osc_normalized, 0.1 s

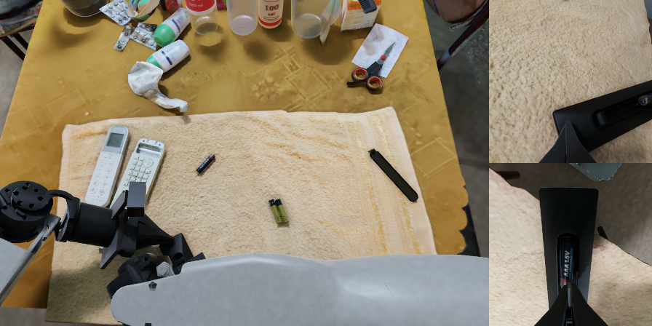R 328 146 44, 1 0 -100, -54 84 0, 4. L 411 201 25, -6 -78 -63, -93 -19 32, 0. Camera 338 41 584, 35 6 -93, 5 -100 -5

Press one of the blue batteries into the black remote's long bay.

[0.005, -0.005, -0.018, 0.000, 0.000, 0.000, 0.89, 0.000, 0.000, 0.002, 0.000, 0.000, 0.000, 1.00]
